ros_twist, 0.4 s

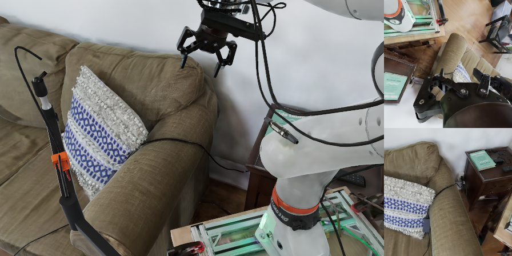R 298 174 470, -5 35 -94, 19 92 33, 88. Camera -428 389 925, 73 -20 -65, -26 -96 0

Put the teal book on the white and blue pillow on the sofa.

twist: {linear: {x: 0.021, y: -0.002, z: -0.094}, angular: {x: 0.46, y: 1.24, z: -0.77}}
gripper: {position: 0.088}
